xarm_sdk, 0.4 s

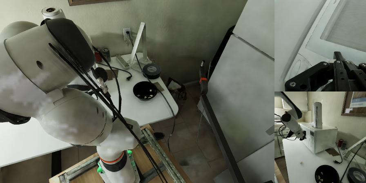R 434 20 190, 63 30 -72, 65 30 69, 0. Camera -275 27 862, 58 -34 -74, -51 -86 0
arm.set_servo_cartesian([433.7, 20.5, 190.1, 136.0, -0.2, 115.0])
arm.set_gripper_position(2)

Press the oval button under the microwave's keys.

arm.set_servo_cartesian([430.1, -20.3, 152.3, 133.3, -0.2, 109.3])
arm.set_gripper_position(0)
